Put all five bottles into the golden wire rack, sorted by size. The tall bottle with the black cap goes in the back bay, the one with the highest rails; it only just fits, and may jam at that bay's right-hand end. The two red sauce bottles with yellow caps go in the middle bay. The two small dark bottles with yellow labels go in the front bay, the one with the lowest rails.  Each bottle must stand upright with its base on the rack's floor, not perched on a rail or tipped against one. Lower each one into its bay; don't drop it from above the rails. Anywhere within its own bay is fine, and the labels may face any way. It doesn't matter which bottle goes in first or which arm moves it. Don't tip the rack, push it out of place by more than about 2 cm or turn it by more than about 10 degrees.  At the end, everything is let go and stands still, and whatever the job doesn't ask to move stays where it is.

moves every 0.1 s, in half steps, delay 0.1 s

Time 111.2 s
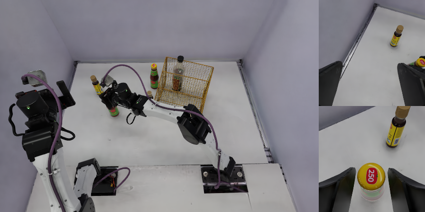C559 R431691381418529549551500586049 L401638348463527589592501538084

hold
hold
R499496502502500501460
R499498502502500501460
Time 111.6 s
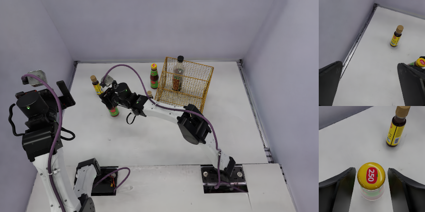C559 R431691380418529549551500586038 L401638348463527589592501538084

R500498500502500501463
R500498500502500501468
R500498500502500501468
R500498500502500501468
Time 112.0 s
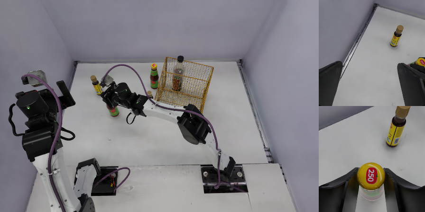C559 R431691380418529549552500586034 L401638348463527589592501538084

R499478502
R499458502
R500428500
R499400502
R497402501503500506490
R494404503509500512490
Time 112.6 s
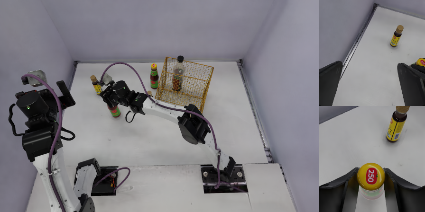C559 R431690380420536548551500586034 L401638348463527589592501538084

R493408505510500518490
R491414507512500519490
R489410507513500521490
R486404508514502524490
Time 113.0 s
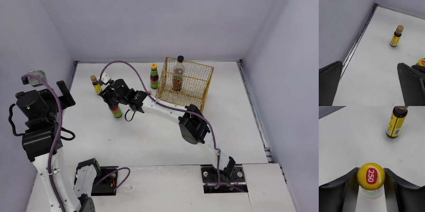C559 R432690379421540547551500586034 L401638348463527589592501538084

R486406508514502524490
R489414507513500521490
R490428506512500519490
R494440503510500515490
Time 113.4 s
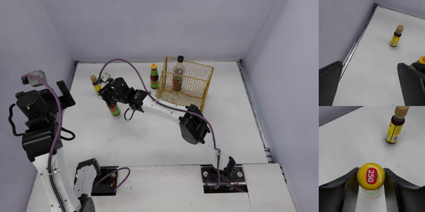C559 R431685380420535548552500586034 L401638348463527589592501538084

R497452501507500511490
R500462500505500507490
R503468499503500506490
R504472498
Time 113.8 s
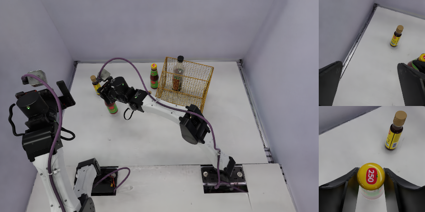C559 R430683381419531549552500586034 L401638348463527589592501538084

R504476498
R503484499
hold
R500512500
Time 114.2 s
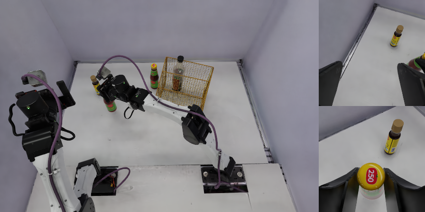C559 R430677381418527550552500586034 L401638348463527589592501538084

R500520500
R500522500
R500520500
R500520500
R500520500
R500520500
R500520500
R502502501
R504486500498504496490
R521452500498508496490
R537420503498514496490
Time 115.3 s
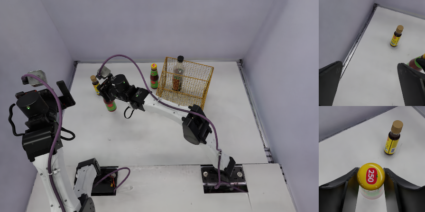C559 R431676381418528550552500585034 L401638348463527589592501538084

R567398504498522499490
R596384503498528499490
R625378501498536499490
R603404502499530502490
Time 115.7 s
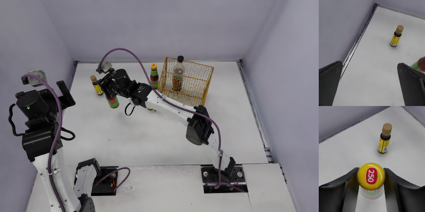C559 R438662380423529557560499580034 L401638348463527589592501538084

R612422503498532499490
R605462511496534495490
R608498517490536489490
R612508522488538488490
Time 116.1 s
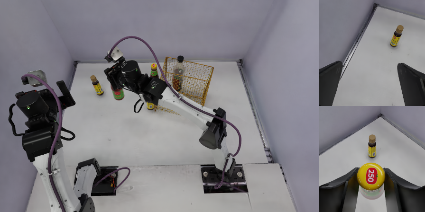C559 R452645378430523567569499572034 L401638348463527589592501538084

R588512524490532489490
R592500521492532493490
R596492519494534494490
R607490516494536494490
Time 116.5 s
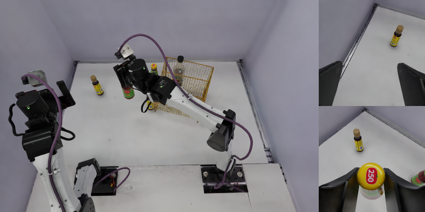C559 R462643380439525575577499563034 L401638348463527589592501538084

R590496516494532494490
R596496519494534494490
R599502521494538494490
R606512520491540492490
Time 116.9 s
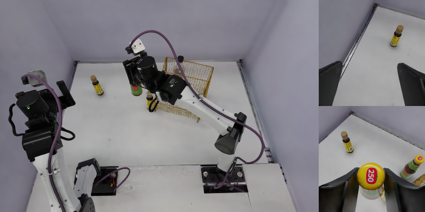C559 R474636380448523582585500553034 L401638348463527589592501538084

R616520524492544490490
R621520527492546490490
R615522526492544490490
R613528529492546490490
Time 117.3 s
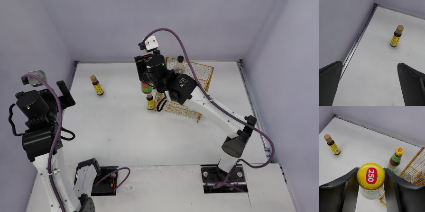C559 R486634382461524589592500540034 L401638348463527589592501538084

R614536532492548490490
R601544529492544490490
R605550534490546489490
R608548533490548489490
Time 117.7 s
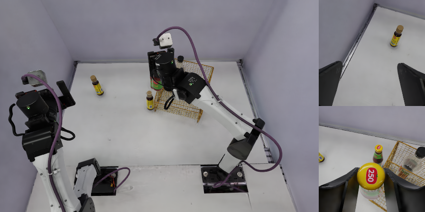C559 R500633386479523595598501522034 L401638348463527589592501538084

R597546532490544489490
R605544531490546489490
R609544531490546489490
R602546527490542489490
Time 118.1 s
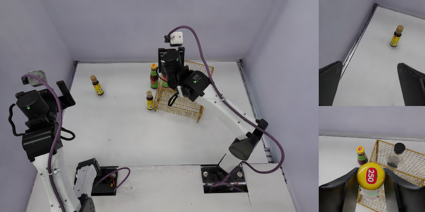C559 R512634390495524597600502505034 L401638348463527589592501538084

R611546528490544489490
R614548527490546489490
R606548525490544489490
R610550525488546488490
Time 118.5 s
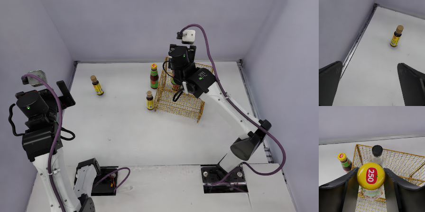C559 R525634395511523597599503488034 L401638348463527589592501538084

R610554525488546488490
R589552518486538487490
R574558513486532487490
R556564507486524487490
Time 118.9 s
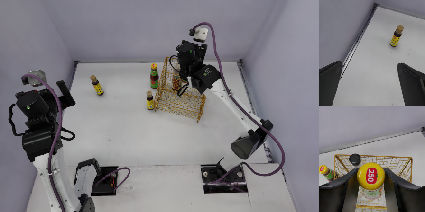C559 R536635398526523594596504473034 L401638348463527589592501538084

R542576504485518489490
R536582502488516488490
R531576502492514490490
R527570502494514494490
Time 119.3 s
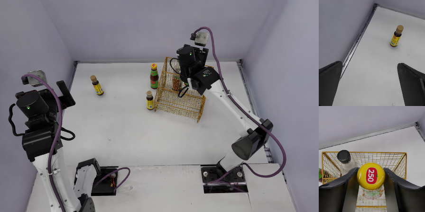C559 R539644398528527592596499471034 L401638348463527589592501538084

R524580502496512495490
R524594502496512495490
R525610501497512494490
R524616502497512494490
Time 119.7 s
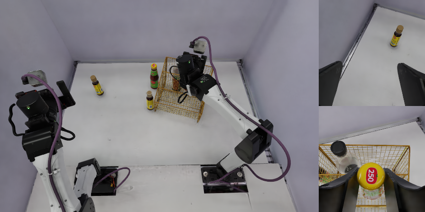C559 R539655398529527592596499471034 L401638348463527589592501538084

R523592504499512495490
R523578504500512496490
R523564504500512496490
R524562502500512496490
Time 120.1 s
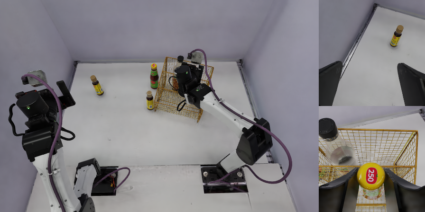C559 R539666398528527592596499471034 L401638348463527589592501538084

R526562499497512494490
R527556497495512493490
R527552497495512493490
R527548497495512493490
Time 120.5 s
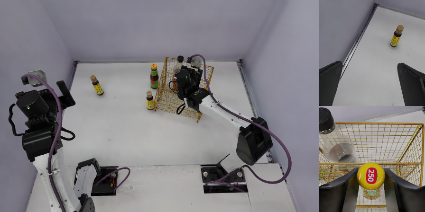C559 R539671398528526592596501471034 L401638348463527589592501538084

R527550497495512493490
R527550497493512491490
R527550497493512491490
R527552497493512491490
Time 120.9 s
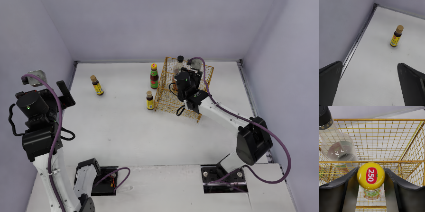C559 R539673398528525593596502471034 L401638348463527589592501538084

R527550497492512490490
R527546497492512490490
R527540497492512490490
R527540497492512490490
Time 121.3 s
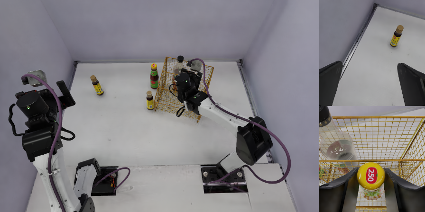C559 R539675398528525593596502471034 L401638348463527589592501538084

R527540497492512490490
R527540497490512489490
R525538496492512490490
R522532499492510490490
R514530499491506492490
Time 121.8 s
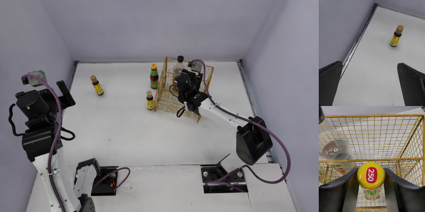C559 R541676398532525591594501467034 L401638348463527589592501538084

R507524500492504493490
R504516498493500496490
R500508496
R499504497
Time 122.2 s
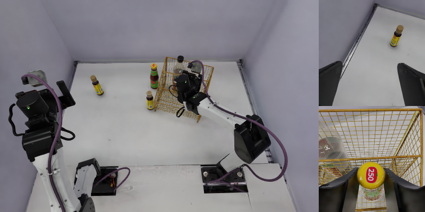C559 R542679398534527590594498465034 L401638348463527589592501538084

hold
hold
hold
hold
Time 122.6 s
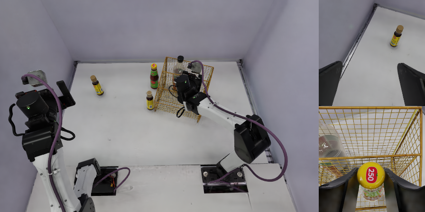C559 R543680398535527590594497465034 L401638348463527589592501538084

R497498501
R497496501
R497496501502498501517 L510508511500508500470
R497498501502498501517 L523514520500516500470
R494486494502498501527 L544524540500526500478
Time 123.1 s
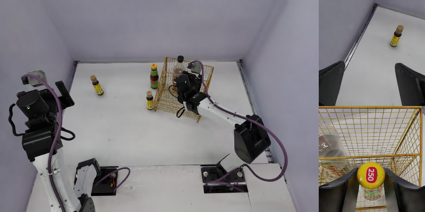C559 R542679398534526590594498465047 L401638349464527589593501537055

R492480486498496499513 L561534554502536501500
R492480482497496498508 L555528548502532501500
R494470483495496497509 L553526552503532502500
R501468482492496493509 L556520554505532503500
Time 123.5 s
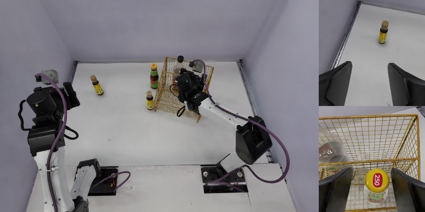C559 R543674398534524591594502465061 L410643355478529593597500522054

R501474482491494492507 L557524557505534503500
R514476485489492491500 L561532561503534502500
R527478490487488490500 L563530562504534500500
R532480493485484489500 L568528563506534501500
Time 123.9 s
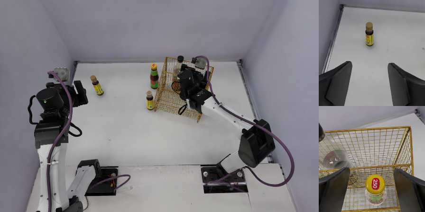C559 R544667397533522592594504465067 L418648363494528596600500507054

R547480502485478489500 L572526563506534501500
R554480506485472489500 L572526563508534502500
R557482510485466489500 L574528564509534501500
R532498505483468490500 L552520549508526502500
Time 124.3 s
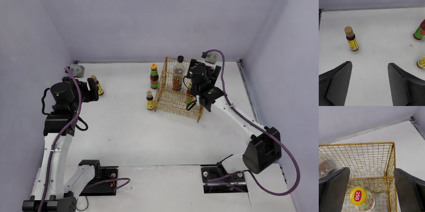C559 R554660398531521593594504468067 L428654371508529595600500492054

R526506506483462490500 L554514546509524501500
R526510511481458489500 L558512548511524502500
R540504514483454490500 L572522556509528501500
R532504509484462491500 L555526544506522501500
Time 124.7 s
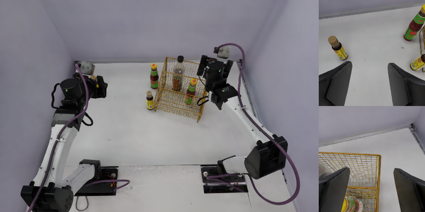C559 R566656401522522595597502477067 L437658380520527594598500479054

R519498507487462495500 L554526546507522500500
R511496509487462495500 L556520547509522501500
R526496511487462495500 L570522555510526499500
R521502508489470496500 L556522542506522501500
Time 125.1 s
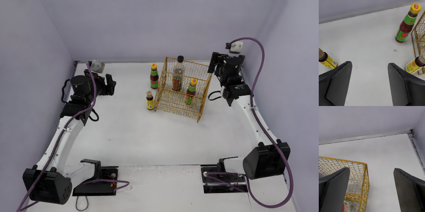C559 R575651403514522596599501485067 L445663387530526592595499469054

R506512506486472496500 L556522542507520500500
R490522506485474498500 L558518543507520500500
R495522509485476498500 L571524553508522498500
R497526510485482498500 L557522541505520499500
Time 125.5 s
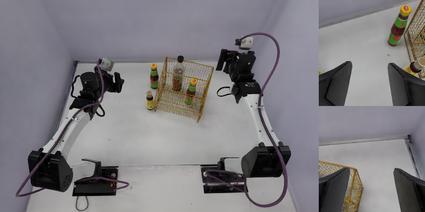C559 R580647403509521597600500491067 L454668394538526589592499461054

R492534509485484498500 L556510542510518499500
R480540507482484499500 L559496546513518498500
R478542506482486499500 L572498556515520497500
R481540505484488500500 L558494548513518498500
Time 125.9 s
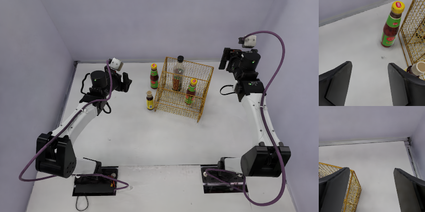C559 R581647403508521597600500492067 L461674399543527586589498455054

R483538506485488498500 L556492547514516496500
R485534505487490499500 L559486550514516496500
R489524503491492499500 L571486560516518496500
R493508500496496500500 L559490546513516498500
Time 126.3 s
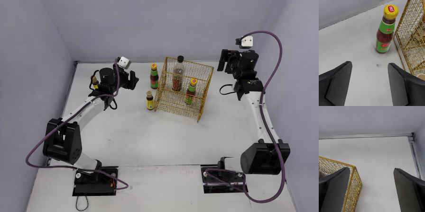C559 R580651404504527596600499496067 L469678406549526583586498449054

R496496500 L553496540511514497500
R500494500 L548488537511512497500
R500496500 L550484541514512496500
L549488536511512497500
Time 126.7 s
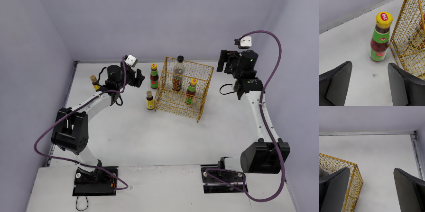C559 R579652404502528596600499498067 L477682413554524580583498444054

L539492528508510498500
L527484521508508498500
L524480519508506498500
L523480516508506498500
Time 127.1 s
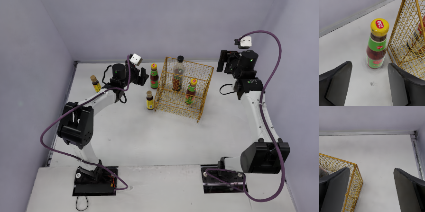C559 R579652404502528596600499498067 L480684416556524579582498442054

L525484517508506498500
L525488517507506500500
L525490517505506499500
L525488517505506499500
